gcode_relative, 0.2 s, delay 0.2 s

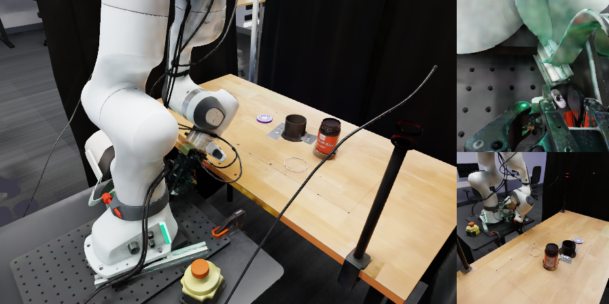R 106 110 13, -70 0 -71, -1 100 0, 26. Camera -192 -560 674, 50 64 -58, 78 -62 0

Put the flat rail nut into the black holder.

G91 G1 X0.5 Y0.2 Z0.0 A0.0 B0.2 C0.1 S23.2
